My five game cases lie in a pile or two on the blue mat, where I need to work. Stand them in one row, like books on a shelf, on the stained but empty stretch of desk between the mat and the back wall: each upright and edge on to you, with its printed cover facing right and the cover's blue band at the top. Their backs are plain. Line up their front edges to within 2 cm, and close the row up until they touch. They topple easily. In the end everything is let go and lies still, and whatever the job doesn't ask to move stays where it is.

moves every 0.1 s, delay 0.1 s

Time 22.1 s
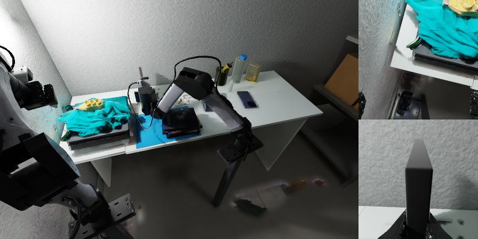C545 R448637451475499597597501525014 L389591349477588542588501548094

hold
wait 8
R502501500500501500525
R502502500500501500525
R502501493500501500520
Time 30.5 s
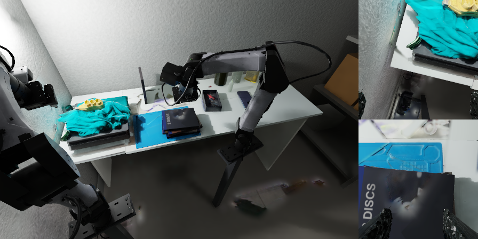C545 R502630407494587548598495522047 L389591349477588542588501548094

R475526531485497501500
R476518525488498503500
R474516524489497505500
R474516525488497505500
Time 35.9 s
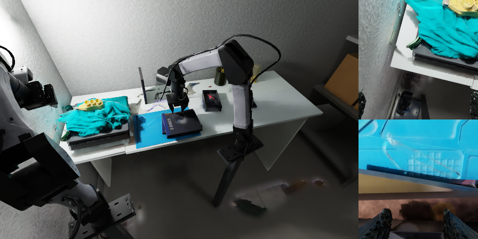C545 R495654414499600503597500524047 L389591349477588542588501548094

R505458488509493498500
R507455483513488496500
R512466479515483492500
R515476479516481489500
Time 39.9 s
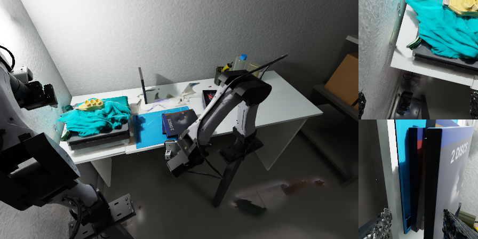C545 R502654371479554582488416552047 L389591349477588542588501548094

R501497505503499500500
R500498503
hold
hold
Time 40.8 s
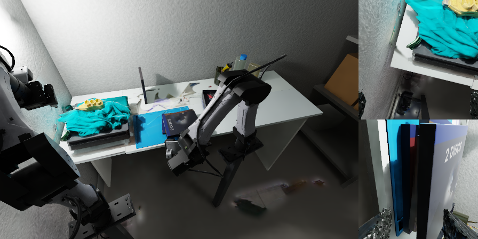C545 R502654374479551584487414549047 L389591349477588542588501548094

R478499517
R476499516500497501500
R474498515500497501500
R480490510500497502500
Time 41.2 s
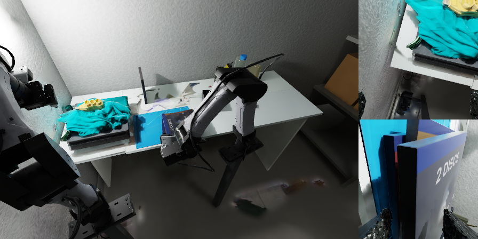C545 R497655381482551584486414549047 L389591349477588542588501548094

R485482505500497502500
R488470501499497503481
R489460500499498504481
R490453502499499504473
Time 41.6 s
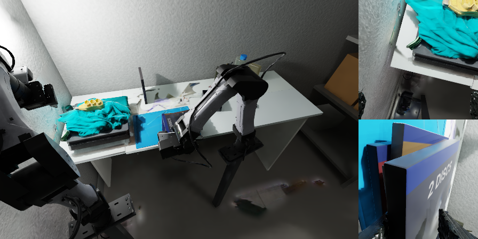C545 R494652384480551584485414549034 L389591349477588542588501548094

R492451503500499502482
R496458503500499500479
R499467500499499498485
R501468500500502505487
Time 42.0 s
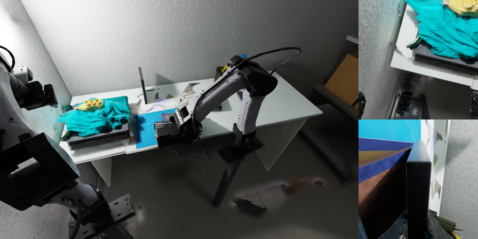C545 R492639385478549584489413548014 L389591349477588542588501548094

R500462501500506513487
R498456502501509521487
R496451504502511526490
R495455507503512528490
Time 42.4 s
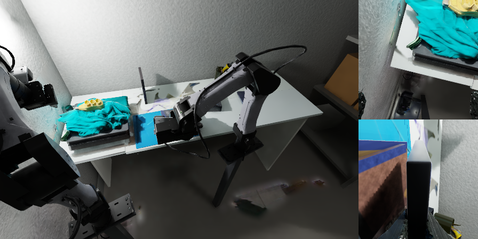C545 R492632385478548585498413549014 L389591349477588542588501548094

R494459510503511529490
R491465515503511531490
R487469519503510532490
R482472519503510534490
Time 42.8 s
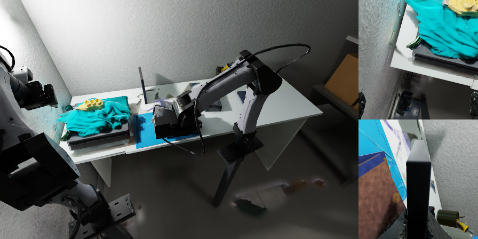C545 R491625389478541588521414546014 L389591349477588542588501548094

R480476519504509535490
R480479518504508535490
R481479519504508535490
R479477520503507536490
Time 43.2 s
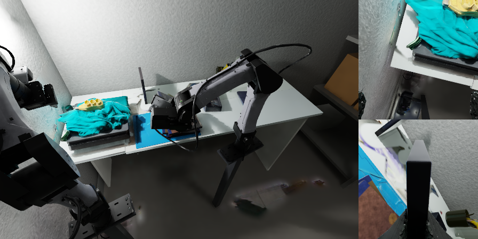C545 R487622395477533592546421540014 L389591349477588542588501548094

R478475520503507537490
R479476521503506537490
R479476522503505538490
R480476523503504538490
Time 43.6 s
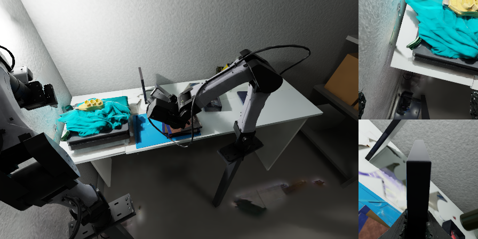C545 R483622402476525594567435535014 L389591349477588542588501548094

R479474525503503539490
R478473525503502540490
R477476525503501540490
R476482524503500538490
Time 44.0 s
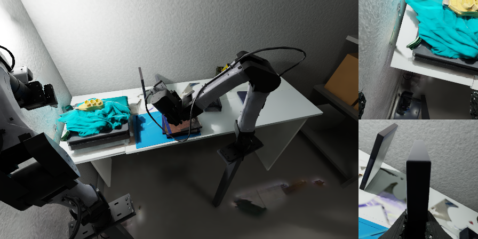C545 R481619411477515596585455527014 L389591349477588542588501548094

R475484524503498538490
R474485526503496537490
R474486528503495536490
R473491531503494529490
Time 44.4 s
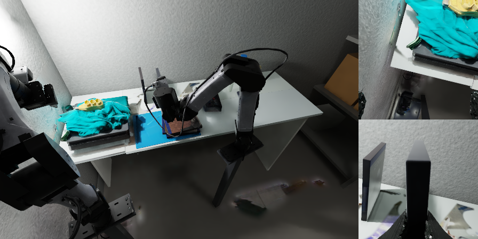C545 R478620421481507598595478520014 L389591349477588542588501548094

R472494533503492523490
R470493532503491520490
R465492531503490518490
R462494530503490516490
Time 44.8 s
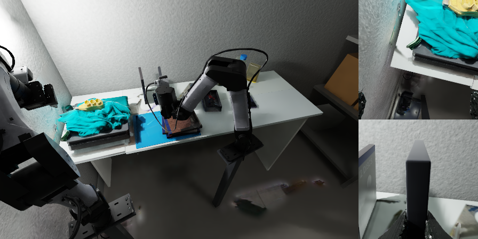C545 R477626433484504599598488517014 L389591349477588542588501548094

R461495528503490515490
R461498528503490514490
R462499527503490513490
R462497525503490513490
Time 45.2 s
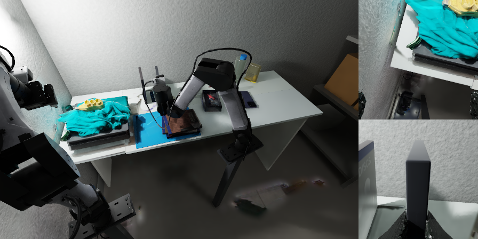C545 R471631443483505598598490517014 L389591349477588542588501548094

R468491515503491513490
R470490511504491513490
R471490509504491513490
R471492510504491512490
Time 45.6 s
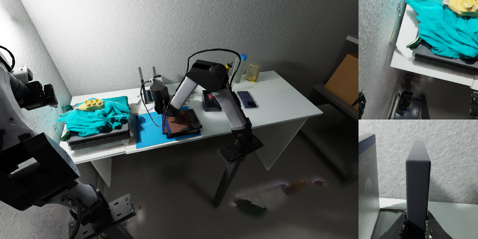C545 R467635449482505598598491518014 L389591349477588542588501548094

R474493510503492511490
R476494507503492510490
R477496504503491509490
R478499502502491508490
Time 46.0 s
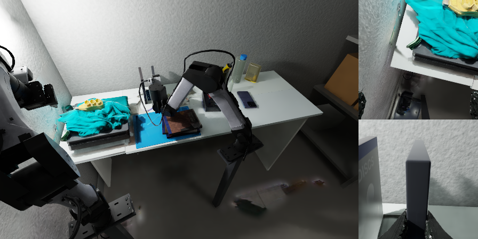C545 R464636452482503598598494518014 L389591349477588542588501548094

R478501501502491507490
R478503500502491507490
R478504500502492506490
R480503499501492505490
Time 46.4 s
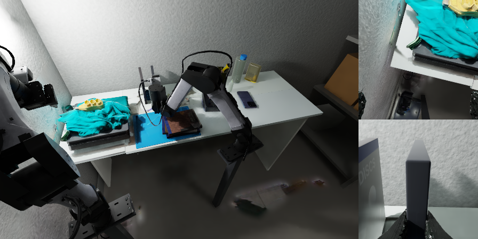C545 R463637453482501598598497518014 L389591349477588542588501548094

R481503499501492504490
R482503498500492503490
R482502498500492503490
R482503498500492503490
R482503498500492503490
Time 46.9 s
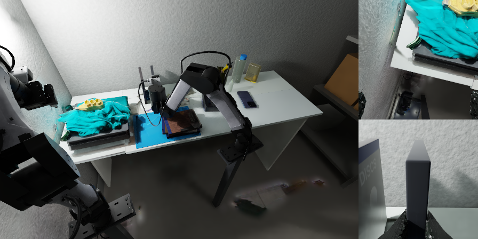C545 R463637453482500598598498518014 L389591349477588542588501548094

R483502498500492503490
R487502497500493502490
R490501497500494501490
R494501498500496500490
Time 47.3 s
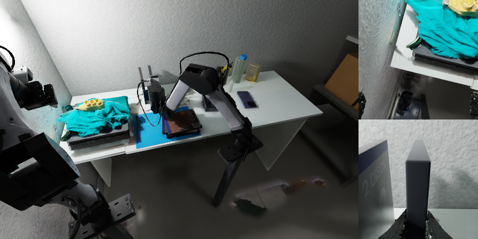C545 R460637453478500598597501522014 L389591349477588542588501548094

R497501499
hold
hold
hold
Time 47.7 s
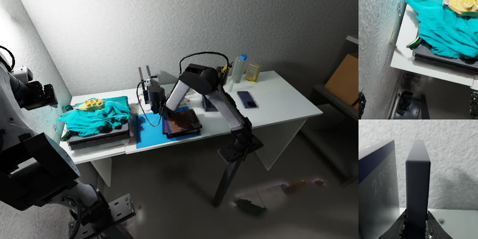C545 R458637453475500597597501525014 L389591349477588542588501548094

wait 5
R502501496
R503501491
R504501493
R504501493
R504501493
R504501493
R504504494
R504506494
R504506494500501499525
R504505495500501499525
R503504496500501499521
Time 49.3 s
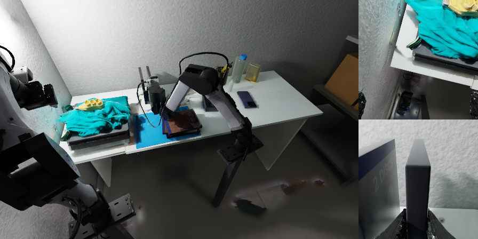C545 R459638452474500597597501526027 L389591349477588542588501548094

R503499498
R503497499
R503497499
R503495492
R503493485
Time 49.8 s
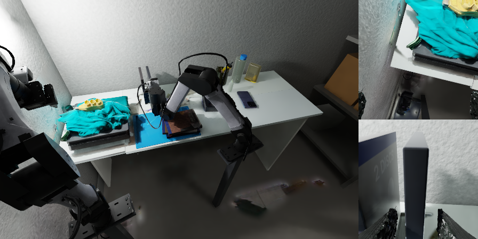C545 R459640451474501596596500526037 L389591349477588542588501548094

R506490475
R509483470502502504500
R514473465502504506500
R515461463503504509500
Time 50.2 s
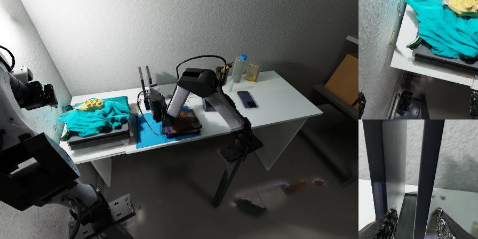C545 R459646442471505596595493529037 L389591349477588542588501548094

R513457474504505511500
R520458477498505510500
R529464479491506506500
R534468477487506504500
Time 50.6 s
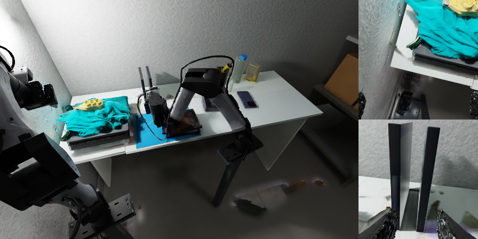C545 R462641432470506595595494530037 L389591349477588542588501548094

R533471473484506502500
R536484471482505498500
R539495473482505494500
R543498472481505492506
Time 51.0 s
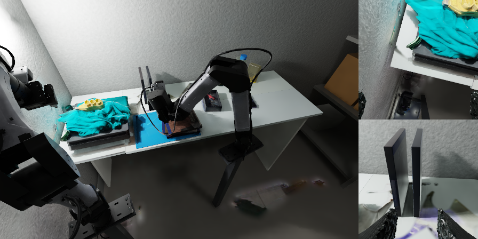C545 R469630422470519593595502530037 L389591349477588542588501548094

R544498471480506491506
R541494471481505493500
R538487470481504495500
R539484469481504496500
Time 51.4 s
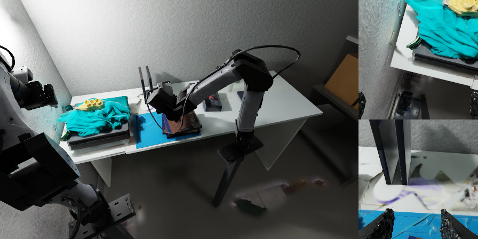C545 R479631413475539589596499528043 L389591349477588542588501548094

R538483470481504496500
R539482469481504496505
R541482470481504495505
R540482471482504495500
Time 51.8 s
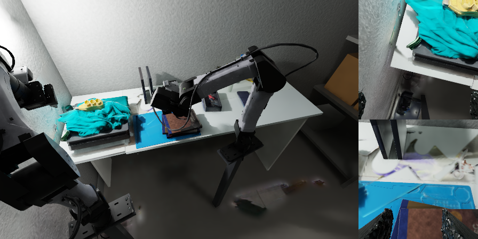C545 R487629403477556580596500528046 L389591349477588542588501548094

R532484480487504497500
R529485484489504497500
R526485486491503498500
R523482486491503499500
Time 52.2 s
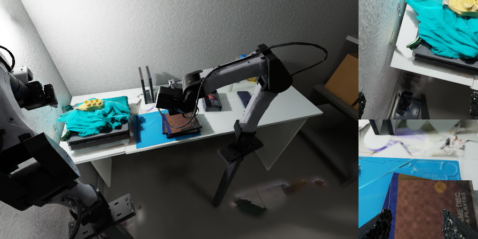C545 R495628396482568571596498527047 L389591349477588542588501548094

R520480488493502501500
R518481491494502501500
R516482493495502501500
R514482493496502501500
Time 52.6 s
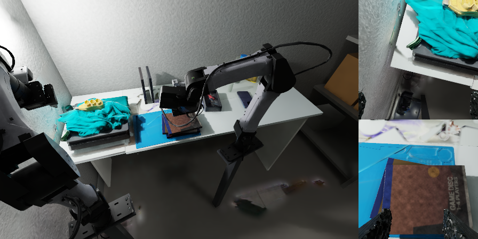C545 R499627392484574566596498526047 L389591349477588542588501548094

R513482494496502502500
R514482494497502502500
R513482496497502502500
R510482498498502502500
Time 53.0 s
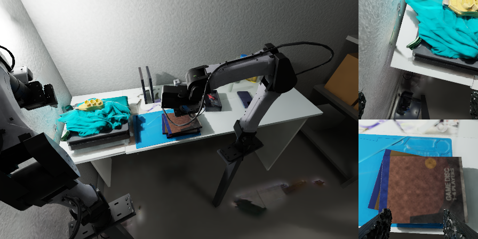C545 R501626389485577562596497526047 L389591349477588542588501548094

R508482500499502503500
R507483501500502503500
R507484502501502503500
R507483502501502503500
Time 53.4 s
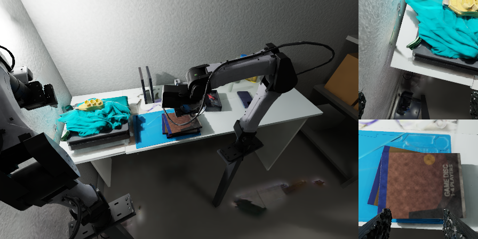C545 R502626388486578561596497526047 L389591349477588542588501548094

R506485502501502503500
R504490502
R502497502
hold
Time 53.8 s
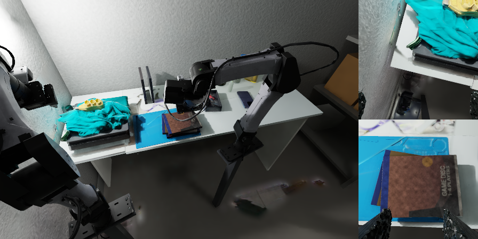C545 R503622388484578561597500525047 L389591349477588542588501548094

hold
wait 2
R496509513497500499500
R494517525493500498500
R491526533489499497500
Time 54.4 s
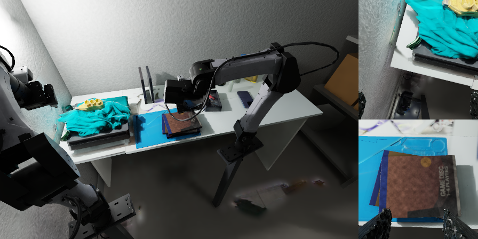C545 R504622390486578561597499523047 L389591349477588542588501548094

R488534533486497497500
R483539529484494497500
R480541528482493497500
R479541528482492498500
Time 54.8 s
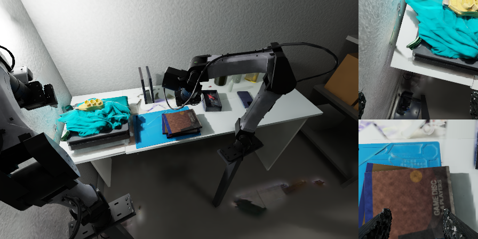C545 R503630405493585552598497518047 L389591349477588542588501548094

R479539528482492499500
R477535529482492501500
R474532530483493502500
R473528530484493504500
